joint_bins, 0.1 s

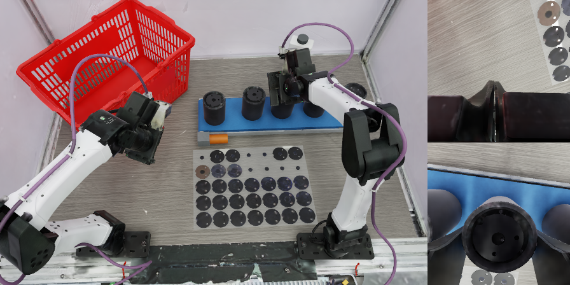R joints 14 105 76 -23 3 4, 443 -198 103, 61 10 -79, 17 -99 1, 73. L joints -31 65 60 -61 -5 -10, 196 195 170, 38 -14 -91, -35 -94 0, 0. Camera -201 4 945, 50 3 -87, 1 -100 -2

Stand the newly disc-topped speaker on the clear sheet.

128 123 134 118 127 128 179 128 128 128 128 128 128 0
